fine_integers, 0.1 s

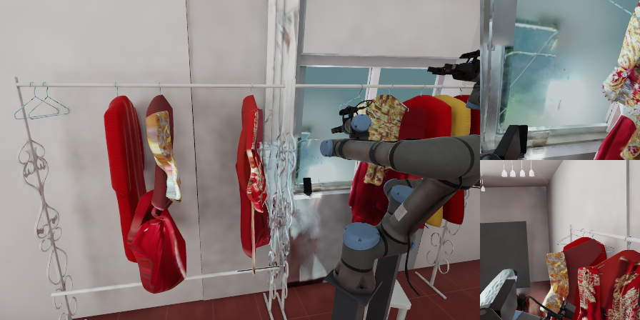R -5 -327 1899, 66 74 14, 75 -66 -3, 87. L 310 -156 1591, 58 -78 -23, -75 -63 23, 87. Camera -255 1110 1781, 72 -63 -28, -66 -75 0
-515,-32677,189943,-15833,-6753,-18019,8750,30968,-15577,159110,19212,-6903,13448,8738

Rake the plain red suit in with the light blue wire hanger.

-508,-32668,189937,-15821,-6759,-18018,8751,25846,-19115,160122,17914,-7230,12973,8739
